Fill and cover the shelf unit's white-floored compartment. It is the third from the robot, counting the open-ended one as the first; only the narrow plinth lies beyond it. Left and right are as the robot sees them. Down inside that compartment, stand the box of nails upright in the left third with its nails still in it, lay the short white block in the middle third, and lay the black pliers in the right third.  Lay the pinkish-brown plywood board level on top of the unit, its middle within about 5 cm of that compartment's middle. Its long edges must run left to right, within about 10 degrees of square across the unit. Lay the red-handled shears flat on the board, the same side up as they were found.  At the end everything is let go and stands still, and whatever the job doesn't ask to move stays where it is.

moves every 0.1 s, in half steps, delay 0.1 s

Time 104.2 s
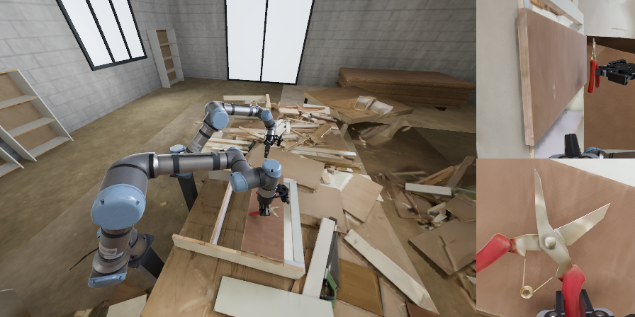C540 R530685365497600501511501401016 L548680468475530408494405470000

R503504503
hold
hold
hold
hold
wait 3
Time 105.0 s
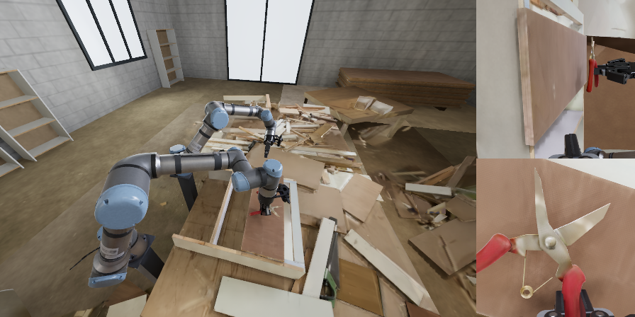C540 R530686365497600501512501401016 L548680468475530408494405470000

hold
hold
hold
hold
hold
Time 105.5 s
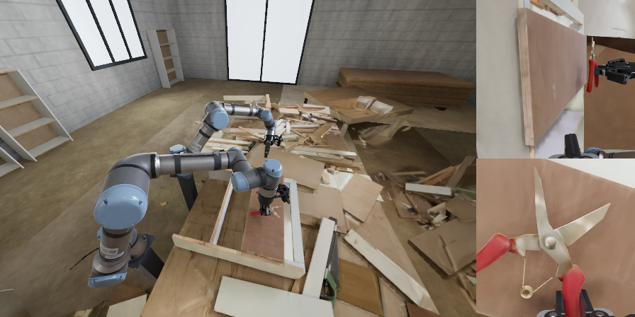C540 R530685365497600501512501401016 L548680468475530408494405470000

hold
R507522508
R516544515
R517554517
R517562517
R511556513
R507552508
R504538505500500500514
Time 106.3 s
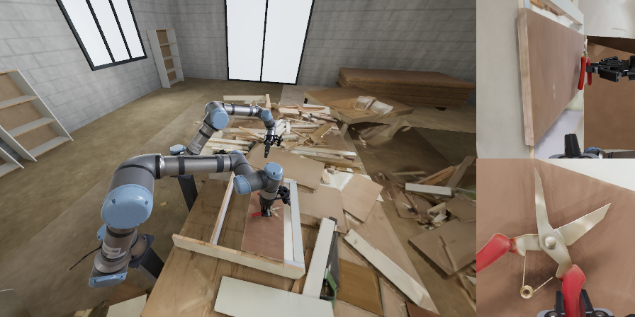C540 R533692367497600501511501401016 L548680468475530408494405470000

R501528504500500500514
R499518503500500500514
R499512503498500501514
R499508503499500503512
R498508501
